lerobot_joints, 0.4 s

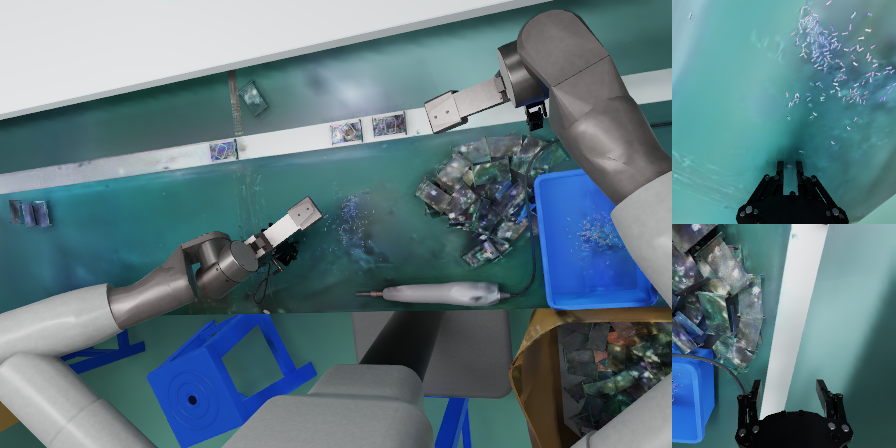R joints 105 41 -130 -75 27 12 64, 490 -289 98, 1 0 -100, 99 17 1, 70. L joints -94 47 128 -120 -104 55 27, 281 184 10, 0 0 -100, -85 -52 0, 15. Camera 384 -231 895, -8 33 -94, -11 -94 -32
{"right_j1.pos": 104.9, "right_j2.pos": 40.6, "right_j3.pos": -130.4, "right_j4.pos": -74.8, "right_j5.pos": 26.7, "right_j6.pos": 12.5, "right_j7.pos": 63.6, "right_grip.pos": 99, "left_j1.pos": -93.5, "left_j2.pos": 46.8, "left_j3.pos": 127.5, "left_j4.pos": -119.9, "left_j5.pos": -104.3, "left_j6.pos": 55.0, "left_j7.pos": 26.6, "left_grip.pos": 21}

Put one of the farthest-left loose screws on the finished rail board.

{"right_j1.pos": 104.9, "right_j2.pos": 40.6, "right_j3.pos": -130.4, "right_j4.pos": -74.8, "right_j5.pos": 26.7, "right_j6.pos": 12.5, "right_j7.pos": 63.6, "right_grip.pos": 100, "left_j1.pos": -93.2, "left_j2.pos": 46.4, "left_j3.pos": 127.7, "left_j4.pos": -119.5, "left_j5.pos": -103.9, "left_j6.pos": 54.6, "left_j7.pos": 26.5, "left_grip.pos": 9}
